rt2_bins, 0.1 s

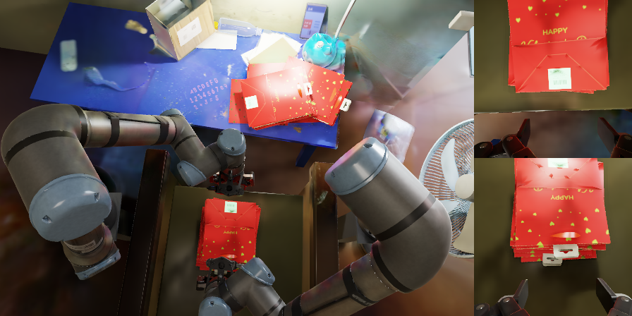R -190 43 143, 23 -1 -97, -8 -100 -1, 86. L 111 17 137, -17 1 -99, 9 100 0, 85. Camera -155 -7 1258, 31 1 -95, 1 -100 0

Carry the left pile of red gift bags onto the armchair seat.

0 128 128 128 128 128 128 1 128 128 128 128 128 128 1
